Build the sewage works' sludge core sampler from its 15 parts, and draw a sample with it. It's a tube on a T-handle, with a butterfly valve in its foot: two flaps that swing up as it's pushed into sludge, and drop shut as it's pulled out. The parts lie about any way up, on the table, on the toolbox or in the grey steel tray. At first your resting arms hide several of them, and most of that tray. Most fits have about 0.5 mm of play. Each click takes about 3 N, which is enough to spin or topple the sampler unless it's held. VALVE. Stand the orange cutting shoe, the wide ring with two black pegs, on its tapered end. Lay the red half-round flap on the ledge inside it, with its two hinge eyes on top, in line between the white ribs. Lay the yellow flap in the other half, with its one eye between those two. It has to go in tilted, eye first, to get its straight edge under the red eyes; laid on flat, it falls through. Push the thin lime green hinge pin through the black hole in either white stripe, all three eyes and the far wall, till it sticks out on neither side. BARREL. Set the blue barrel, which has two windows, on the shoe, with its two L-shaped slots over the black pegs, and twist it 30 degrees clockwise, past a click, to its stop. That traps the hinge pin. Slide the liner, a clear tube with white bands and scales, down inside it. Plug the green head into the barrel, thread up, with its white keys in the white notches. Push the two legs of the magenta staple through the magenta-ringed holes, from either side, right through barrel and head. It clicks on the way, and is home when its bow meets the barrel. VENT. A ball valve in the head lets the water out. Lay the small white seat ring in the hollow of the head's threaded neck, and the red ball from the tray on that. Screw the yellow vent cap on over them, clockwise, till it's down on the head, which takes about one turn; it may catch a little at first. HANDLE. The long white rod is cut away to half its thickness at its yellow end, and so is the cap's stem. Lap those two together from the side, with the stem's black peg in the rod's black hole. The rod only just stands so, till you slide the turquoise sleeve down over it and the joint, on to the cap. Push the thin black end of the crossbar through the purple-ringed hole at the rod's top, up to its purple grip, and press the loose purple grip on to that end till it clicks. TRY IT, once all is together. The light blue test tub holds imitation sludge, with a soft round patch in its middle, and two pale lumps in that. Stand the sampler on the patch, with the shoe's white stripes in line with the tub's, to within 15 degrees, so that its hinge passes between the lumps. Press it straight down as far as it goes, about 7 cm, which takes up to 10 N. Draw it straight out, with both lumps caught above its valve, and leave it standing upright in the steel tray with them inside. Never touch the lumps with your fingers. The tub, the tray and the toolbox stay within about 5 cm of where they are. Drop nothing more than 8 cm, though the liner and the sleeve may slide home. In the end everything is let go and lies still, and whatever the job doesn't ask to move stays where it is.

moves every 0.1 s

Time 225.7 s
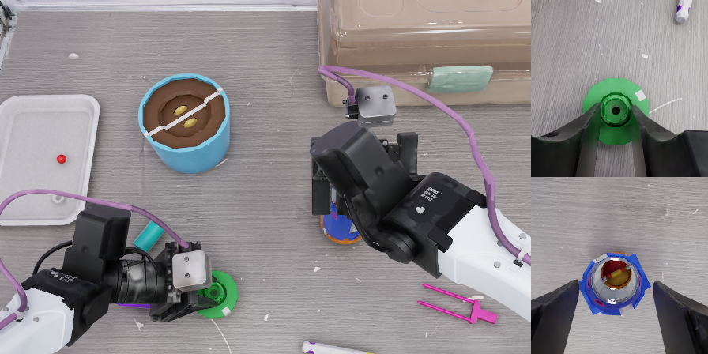C564 R522677330496569572600499507077 L475705300586550512515499401030

R505480486498499496500
R504476485499497496500
R510489482495487490500 L499491495496500501490
R518504480491477484500 L498481490492500503490
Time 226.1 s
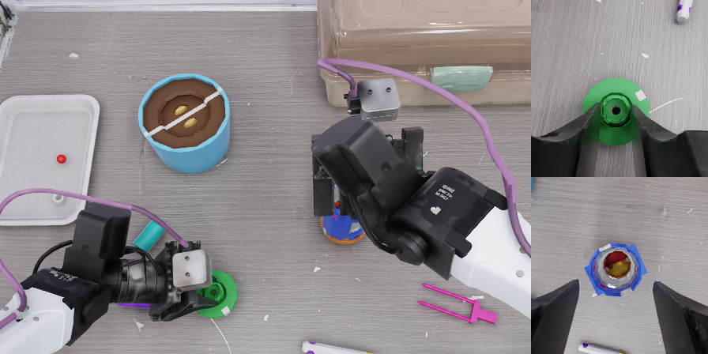C564 R522669327494570571599497512077 L475705301585552512516498401030

R528518474486467478493 L509462497493502503490
R535526471483461474493 L523444504495505500490
R542532468481457474490 L538432513498508497490
R543536465480454475495 L545430517497509496490
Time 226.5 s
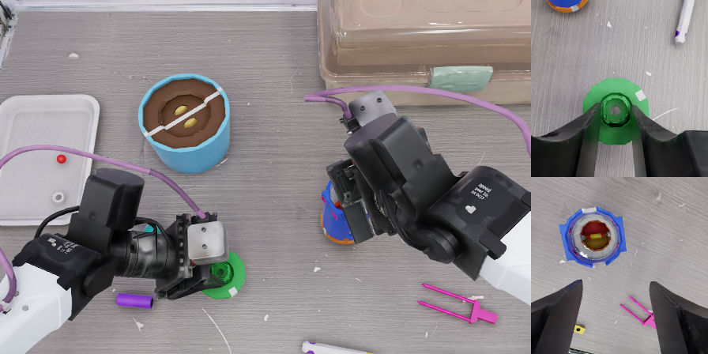C564 R532672320487580558589483543069 L481689306583556510512499401030

R543537462480451479491 L547435518496508497490
R542536461480449483494 L548437519495506497490
R543537458481447489490 L553441522497505496490
R543537456481445494493 L558444526498504495490
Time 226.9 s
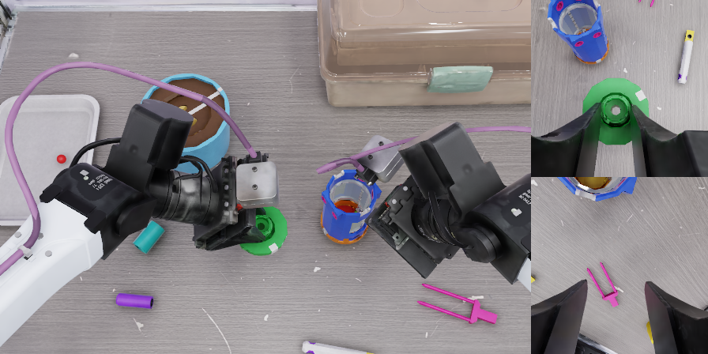C564 R546679311480591537561482577058 L497672316583556506507500400030

R546539453483447502488 L565456530498503494490
R546540451486448509492 L569465533499502494490
R549540454493462516487 L568478532500502493490
R550539458500475521492 L566484532502502491490
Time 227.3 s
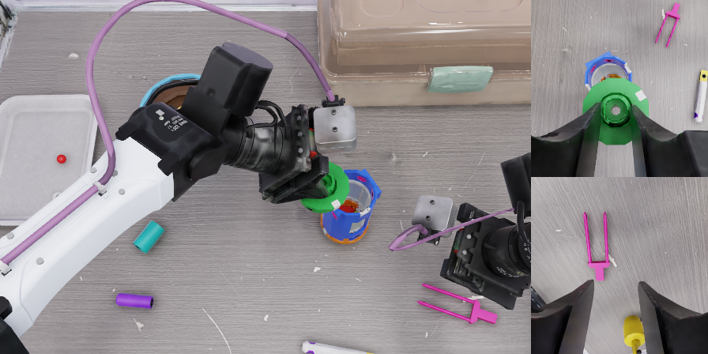C564 R567689300466592519534493594045 L517666328583556505506500400030

R536542463500491519492 L545499517501502492490
R521544468498500515500 L526509505501503493490
R499534478497497511500 L512501497501503493490
R492521488498496508500 L509493495502504492490
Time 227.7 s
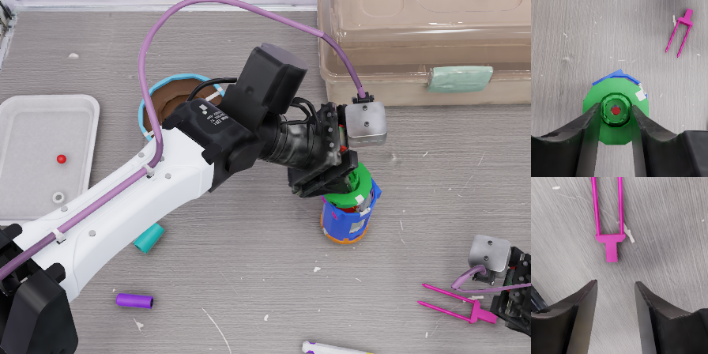C564 R577699291458589520538497592040 L523673332582557505507498400030

R490509496500495507500 L510486495502504492490
R490508496499496506500 L509486495502504492490
R490508493498497506500 L508487494501504493490
R491508492497498506500 L508487494501504493490
